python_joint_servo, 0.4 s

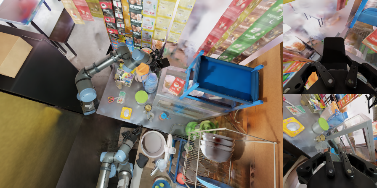R joints -29 -59 -146 -9 64 -50, 406 -164 321, 74 44 -50, 61 -13 79, 31. L joints -91 -111 -53 -68 87 4, 767 219 535, 61 -8 -78, -13 -99 0, 81. Camera 397 -198 1496, 12 25 -96, 90 -43 0
right.servo_j([-0.505, -1.029, -2.553, -0.154, 1.123, -0.864])
right.gripper.move(0.031)
left.servo_j([-1.592, -1.938, -0.918, -1.189, 1.510, 0.072])
left.gripper.move(0.081)

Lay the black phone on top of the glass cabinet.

right.gripper.move(0.030)
left.servo_j([-1.669, -2.230, -0.483, -1.367, 1.531, 0.043])
left.gripper.move(0.062)
